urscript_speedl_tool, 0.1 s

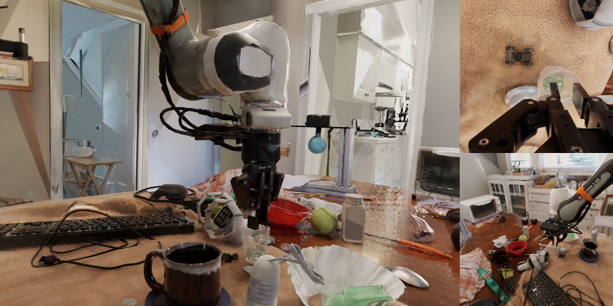R 58 173 562, 0 100 0, 66 0 75, 18. Camera 249, 0 9 100, 100 -4 0

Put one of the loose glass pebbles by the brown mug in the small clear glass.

speedl(in_tool([0.000, 0.000, 0.000, 0.00, 0.00, 0.00]), a=5)
rq_move(255)
